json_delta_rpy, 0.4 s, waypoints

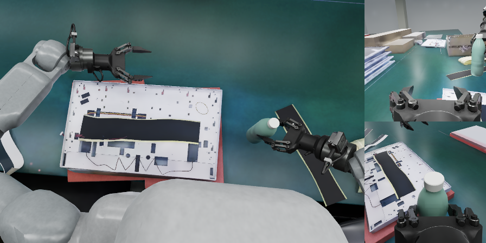R 312 -243 228, 35 70 -62, 88 -47 -2, 60. L 480 136 260, 16 -95 -26, -99 -15 -6, 84. Camera 115 -2 1073, 22 2 -97, 9 -100 0

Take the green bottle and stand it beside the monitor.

{"right": {"position": {"x": -24.5, "y": -13.7, "z": -49.6}, "rotation": {"roll": -2.1, "pitch": 0.0, "yaw": 0.0}, "grip": 0.21}, "left": {"position": {"x": -1.1, "y": 14.4, "z": 3.9}, "rotation": {"roll": 0.2, "pitch": 0.1, "yaw": 0.2}, "grip": 0.95}}
